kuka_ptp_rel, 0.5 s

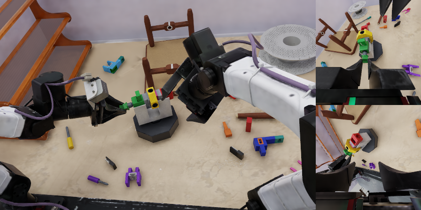R joints 32 68 51 -33 -6 63, 237 -94 158, 47 42 -78, -32 -74 -60, 77. L joints -29 70 21 29 31 29, 263 74 122, 45 -84 -30, -88 -37 -29, 18. Camera -250 -196 701, 65 21 -73, 14 -98 -16

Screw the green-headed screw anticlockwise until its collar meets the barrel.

R: GRIP(76.4)
L: PTP_REL {A1 3.60, A2 3.11, A3 3.99, A4 -3.51, A5 6.70, A6 -9.47}
L: GRIP(0.0)
